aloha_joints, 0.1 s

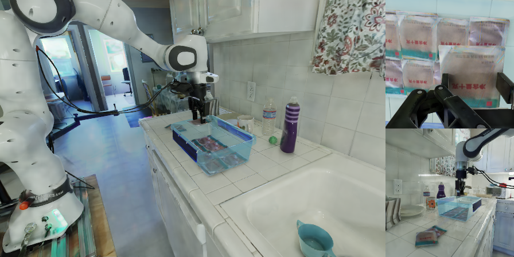R joints -12 10 10 -112 -2 122 1, 590 -24 144, -2 0 -100, 4 100 0, 64. Camera 156 -695 438, 47 79 -38, 84 -53 -7
[-0.214, 0.180, 0.178, -1.963, -0.026, 2.135, 0.025, 0.73]

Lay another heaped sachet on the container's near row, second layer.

[-0.228, 0.174, 0.156, -2.090, -0.028, 2.268, 0.064, 0.62]
